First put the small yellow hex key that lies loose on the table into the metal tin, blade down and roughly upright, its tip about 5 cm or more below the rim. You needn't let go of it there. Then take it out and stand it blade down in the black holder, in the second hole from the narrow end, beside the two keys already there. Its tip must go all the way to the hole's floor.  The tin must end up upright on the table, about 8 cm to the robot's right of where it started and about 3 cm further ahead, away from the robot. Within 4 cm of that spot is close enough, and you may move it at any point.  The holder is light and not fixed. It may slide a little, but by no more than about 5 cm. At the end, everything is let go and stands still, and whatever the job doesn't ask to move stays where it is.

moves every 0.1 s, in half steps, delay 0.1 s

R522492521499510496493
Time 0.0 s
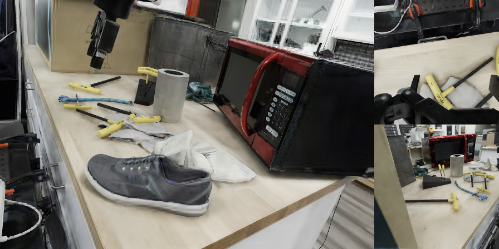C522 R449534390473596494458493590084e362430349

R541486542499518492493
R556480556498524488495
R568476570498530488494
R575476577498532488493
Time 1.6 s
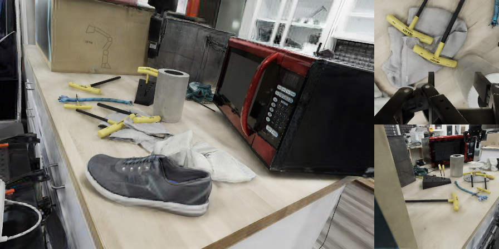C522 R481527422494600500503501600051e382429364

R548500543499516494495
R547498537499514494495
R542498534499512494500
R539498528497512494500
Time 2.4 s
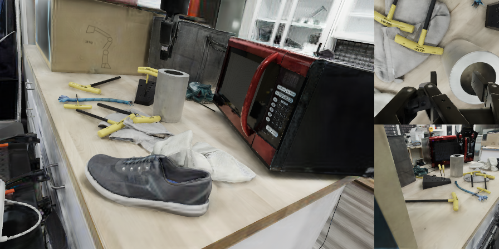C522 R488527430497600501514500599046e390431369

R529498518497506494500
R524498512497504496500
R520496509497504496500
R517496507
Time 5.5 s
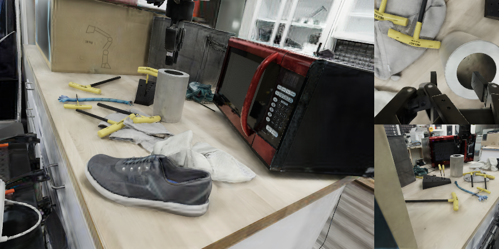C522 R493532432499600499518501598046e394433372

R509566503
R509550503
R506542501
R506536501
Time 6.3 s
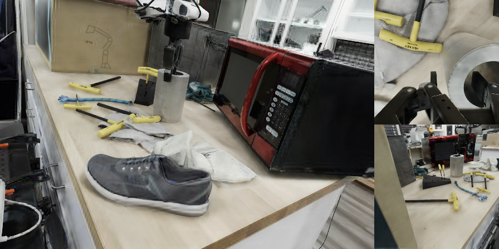C522 R493543432499600499518501598046e398434374

R506532501
R506530501
R506524501
R506518501
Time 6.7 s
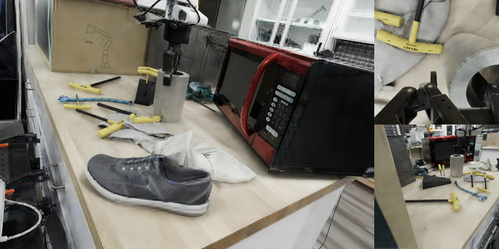C522 R493546432499600499518501598046e399434375

R506512501
R506510501
R504510499
R502508500
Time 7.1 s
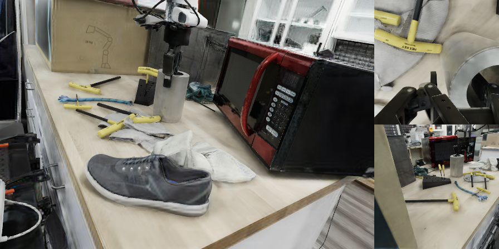C522 R494547432499600499518501598046e399435375

R502504500500498500460
R500502500500498500460
R500498500500498500460
R500498502500498500467
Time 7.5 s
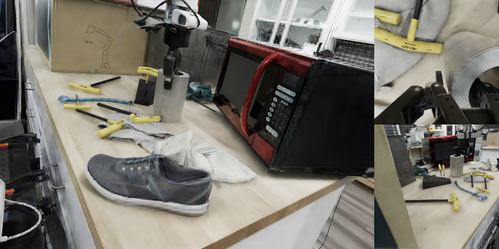C522 R494548432500600499518501598028e399435375

R500498502500500500476
R498498500500500500478
R498498500500500500478
R498498500500500500478
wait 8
R500488500
R500476500
R514472502
R529466501
R554466495
R578466491
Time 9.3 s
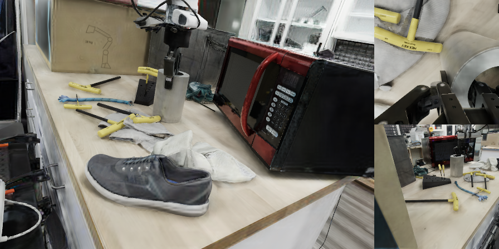C522 R494548432499600499517501599022e400435376

R593468477
R598468468
R579468475
R564468471
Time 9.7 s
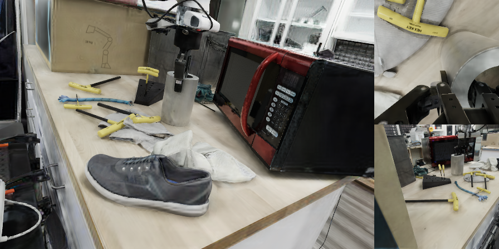C522 R503548427499600498517502599022e404437376

R550470474
R542470473
R533470480
R530472483
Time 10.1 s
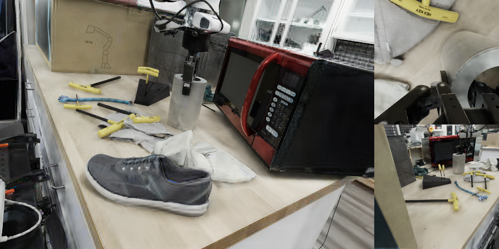C522 R508548422500600498517502599022e406438376

R526474488
R523480494
R522486496
R520488499
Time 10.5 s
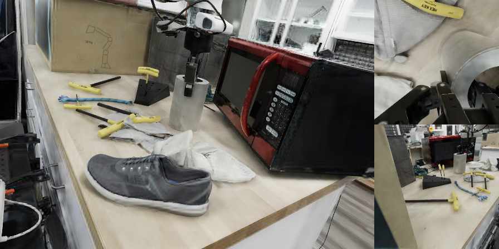C522 R509548420500600498516502599022e406438376

R520494501
R520500501
R520504501
R520504501
R520504501
R520504501
R520504501
R520504501
R518504501
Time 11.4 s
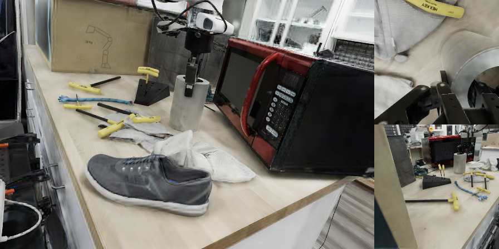C522 R510548420500600499516501599022e407438376

R513504504
R507504507
R503504508
R501504508
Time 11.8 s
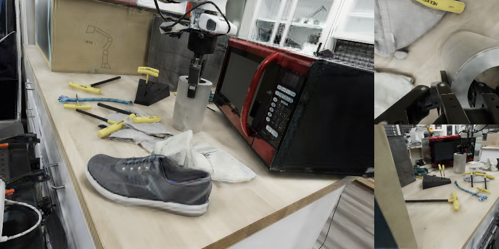C522 R511548419500600499517501599022e408439376

R499504506
R499504506
R499504506500500500524
R499504506500500500524
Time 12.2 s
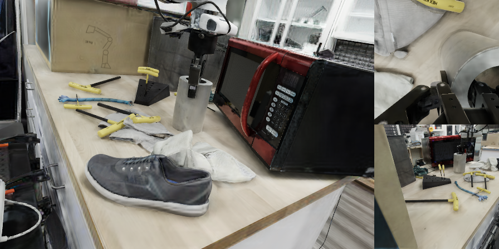C522 R512548419500600499517501599022e408439376

R499504506500500500524
R495502505500500502516
R490500504500500502507
R490498504
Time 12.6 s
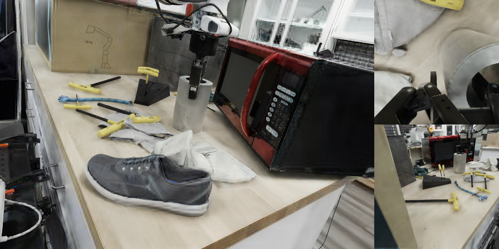C522 R513549420500600499517501599046e409439376

R490496502
R492496499
R493496497
R493496497
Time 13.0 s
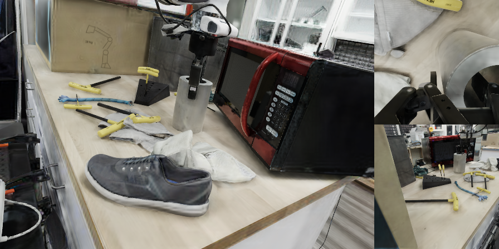C522 R512549420500600499517501599046e409439376

R493496497
R493496497
R493458497
R493422497
R480402499503506504500
R468396501505510505500
R434426503508522511500
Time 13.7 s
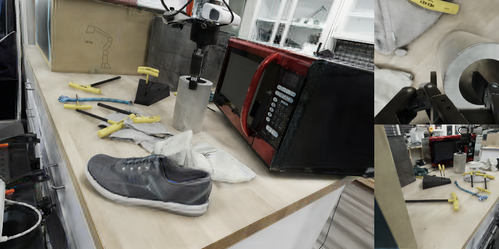C522 R511540420499600500518500598046e406437375

R405456503511530516500
R375488504516538522494
R354508501518544525494
R342516499519548527492
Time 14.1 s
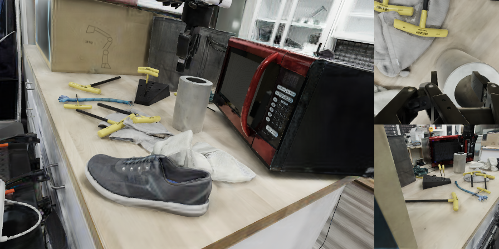C522 R499532422491599508532495595042e398434371

R335516496519548527500
R335518496519548527494
R335522496519548527500
R343538495518548525495
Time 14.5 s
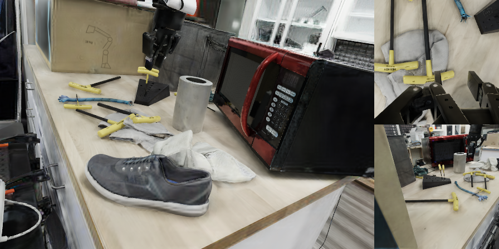C522 R478534424479595522553492584034e387430365

R351554496518548523500
R360572497515546520495
R366582496515546520500
R368586497513546518495
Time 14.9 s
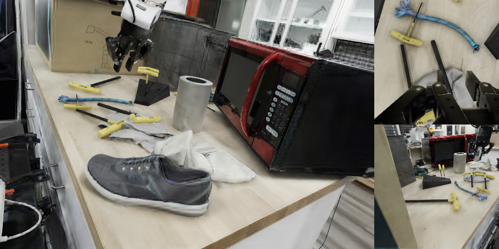C522 R456541425471588537571494570029e376429359

R370586497513544518500
R370586497513544518495
R372584497513544518500
R408560495508532511500
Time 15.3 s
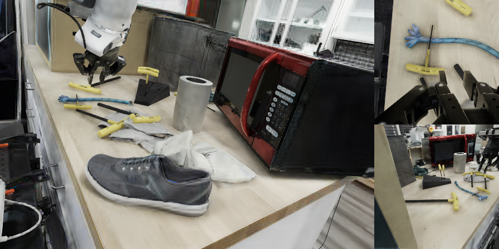C522 R437554426470581551585499553023e369429356

R446536491505518503500
R480512491502508498500
R497502494501504496500
R501502494
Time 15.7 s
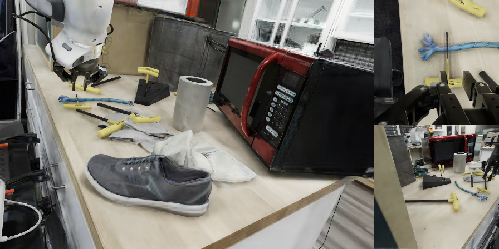C522 R428559426471578556590502545022e365429353

R501506494
R499506494
R497504496
hold
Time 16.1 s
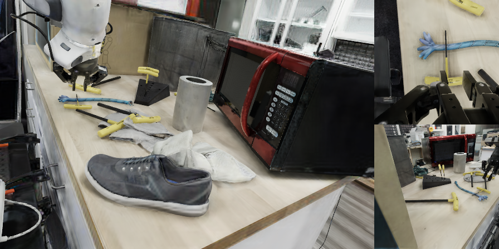C522 R428560425472578556590501543022e365429352

hold
hold
hold
hold
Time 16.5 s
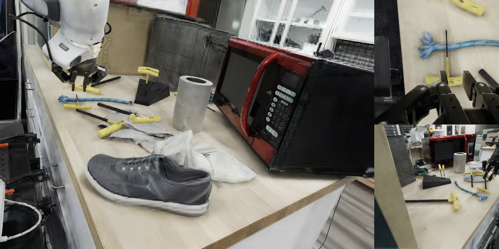C522 R428560425473578556590500543022e364430352

hold
R493522517500500500494
R487540531500500500494
R482554537
R483562533
R488560526494496503500
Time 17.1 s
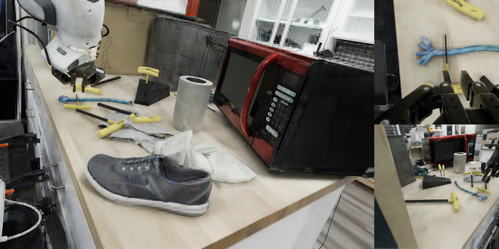C522 R426562429474577558591498542016e367429353

R493554521494496503500
R499544520
R506536521
R506532521
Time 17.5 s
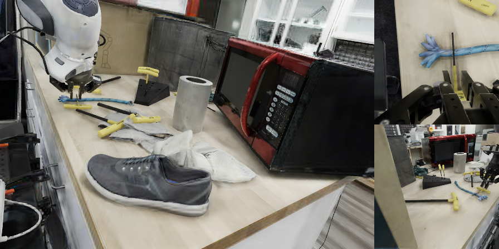C522 R424569431473578557590499543016e373429358

R507530519
R505530519
R505530519
R507526517
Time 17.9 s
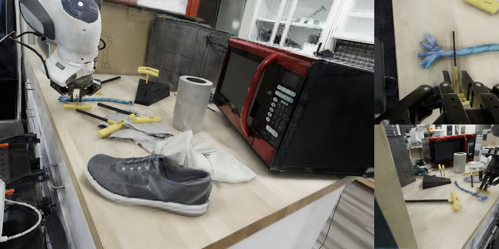C522 R423572432473578557590499543016e376429361

R507520515
R508514513
R506512511
R506512511
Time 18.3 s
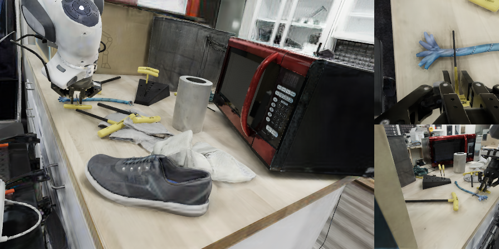C522 R423573433473578557590500543016e378429362

R506512511
R506510509
R505508507
R505506503
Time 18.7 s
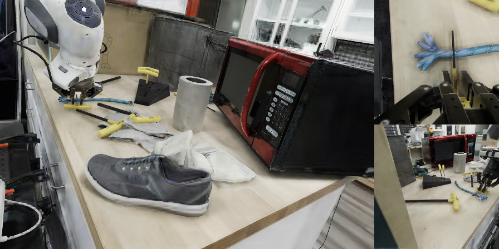C522 R424574434472578556590500544016e379429364

hold
hold
R502496498
R502494498
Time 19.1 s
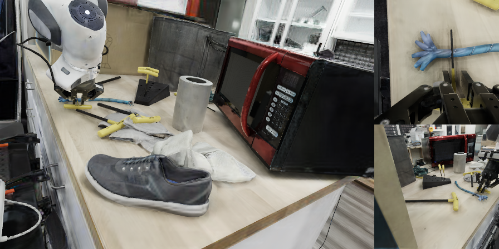C522 R424575435472579555590501544016e381429365

R500494498
R500494498
R500494498
R498494498
R498494498
R498496498
R496496499
R496498499
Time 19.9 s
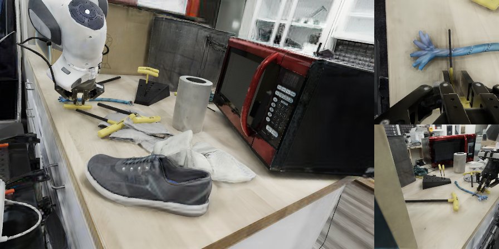C522 R425575435473578556590500544016e381429365

R495498497
R493500497
R495500497
R495500497
hold
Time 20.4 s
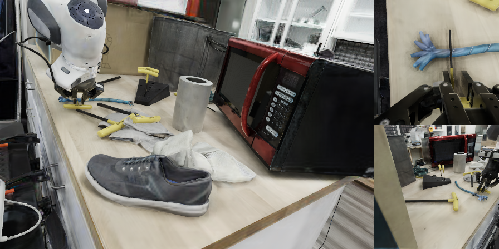C522 R424575434473578556590500544016e380429365

hold
hold
R500500500500500500483
R500500500500500500484
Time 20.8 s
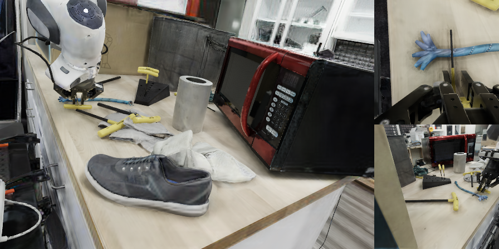C522 R424574434473578556590500544015e380429365

R500500500500500500486
R500500500500500500495
R500500500500500500495
R500500500500500500495
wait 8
R502462498501496496495
R505422493503492491495
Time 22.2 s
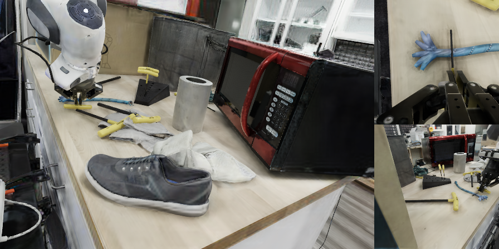C522 R424574434473578556590500544005e379429364

R517392491503482481495
R525374490505476471495
R539378490507466458495
R549388490510458450495
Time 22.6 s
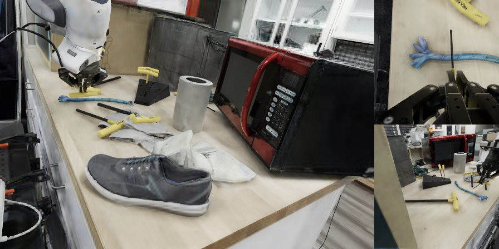C522 R428562434475580554584490554005e369429356

R561402490511448442495
R571412490512438435495
R582416493511434431495
R592416495511432429495
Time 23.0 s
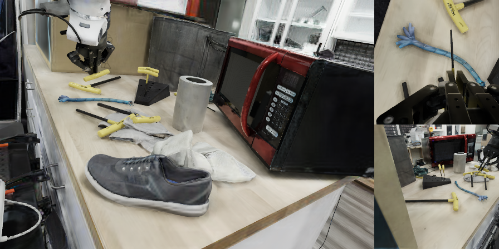C522 R437547432486583554560464571005e357431347

R599418498512432427495
R603418499512432425495
R603420499512432423495
R602418504510430423495
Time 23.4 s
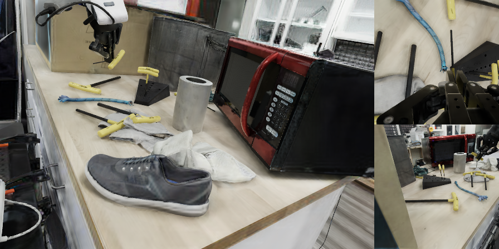C522 R450534431498582557516444581005e355432343

R600418506510430423495
R601418508510430423495
R607424507510430423495
R614432506510430423495
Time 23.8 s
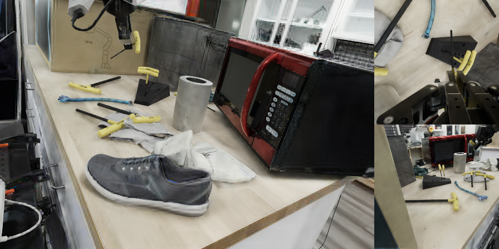C522 R463522430508577563466442574005e357433339

R629446507510432423495
R645460509508432424495e609480537
R658478513508434426495e629476568
R668492513506436428495
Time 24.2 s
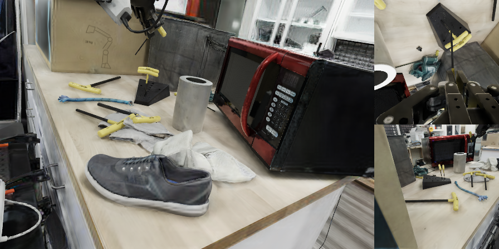C522 R477512428513567573425459552005e366433336

R671506515505442434495
R671514515502446439495
R663526518500456447495
R655532519497462454495
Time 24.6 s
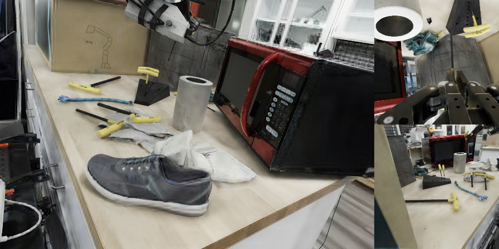C522 R496510427512557581405483525005e381431346

R619532521493474469495
R583528523489484480495
R555522524490492487495
R536510521494494491495
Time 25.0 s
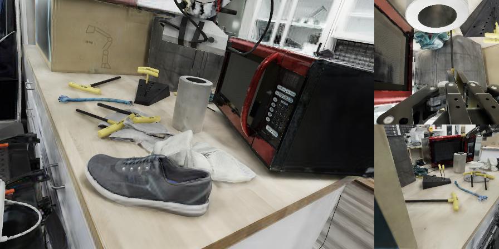C522 R510514427510556582401497514005e393431362

R527502516497496494495
R522500513499498494495
R520502511
R513506508
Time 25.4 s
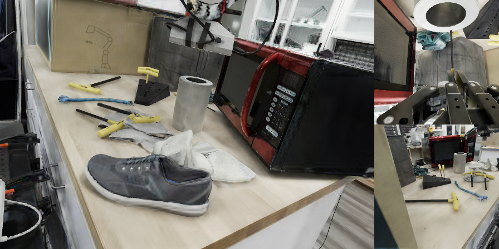C522 R512513428510557582401499512005e395432366

R505506507
R503504504
hold
R497498496
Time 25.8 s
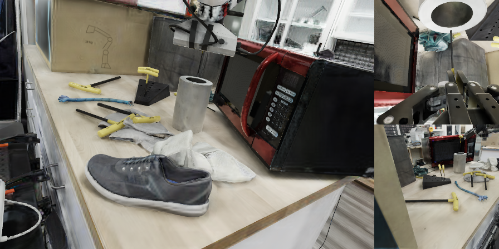C522 R514515430510557581401501512005e396433368

R497496496
R496496499
R496496499
R494496501
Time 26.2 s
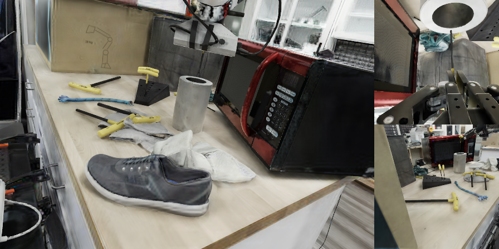C522 R514515429510557581401501512005e396433368

R496496501
R496496501
R496496501
R496496501
R496498501
R496498501
R496500501
R496502501
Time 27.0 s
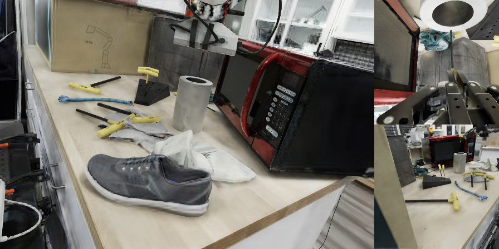C522 R514514429511557581401501512005e396433368

R496504501
R496504501
R496504499
R498502498
hold
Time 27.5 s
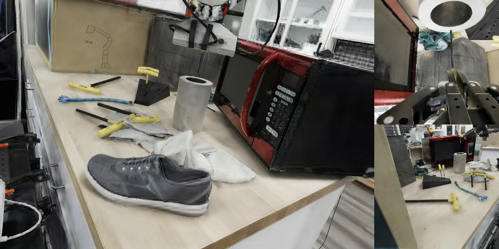C522 R513514430510557582401500512005e396433367

hold
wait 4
R502530500
R500556500
R502578500
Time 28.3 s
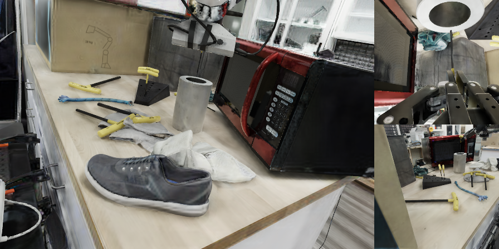C522 R513515430510557582401500512005e396433368

R508586499
R514582498
R516560499
R516548501
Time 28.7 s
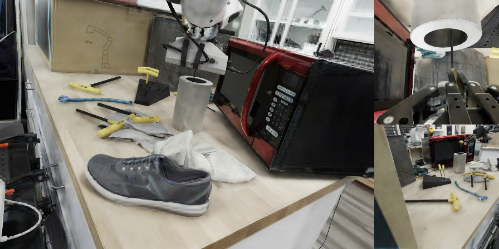C522 R511525429510557582401500512005e398434371

R514540502
R514536502
R512534500
R512532500
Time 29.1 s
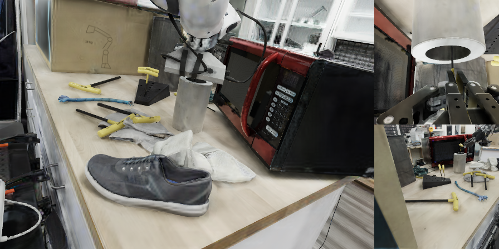C522 R512530429510557581401500513005e400435374

R510530500
R510530500
R511530502
R511524502
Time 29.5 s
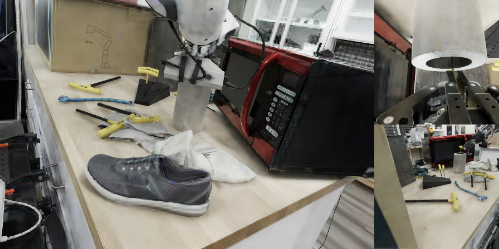C522 R512533429511557581401500513005e402436375

R511518502
R510512500
R510508500
R510506500
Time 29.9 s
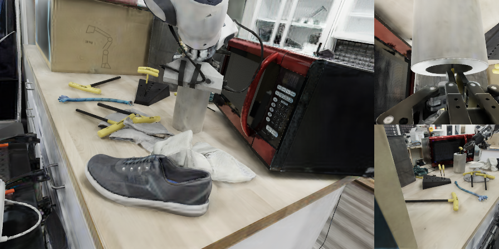C522 R512535429511557581401500513005e403436376

R510504500
R511502502
R509500503
R505498503
